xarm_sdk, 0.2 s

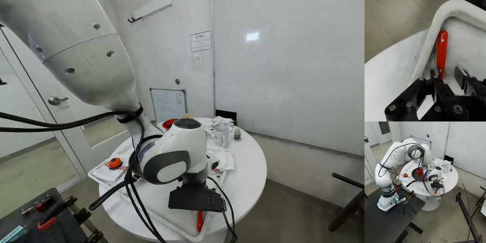R 448 -280 25, -1 1 -100, -44 90 1, 32. Camera 208 -462 517, 70 56 -44, 56 -81 -14
arm.set_servo_cartesian([448.4, -279.7, 25.3, 179.4, -0.3, -153.8])
arm.set_gripper_position(311)

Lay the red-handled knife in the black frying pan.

arm.set_servo_cartesian([451.4, -282.7, 20.6, 179.8, -0.5, -153.6])
arm.set_gripper_position(310)
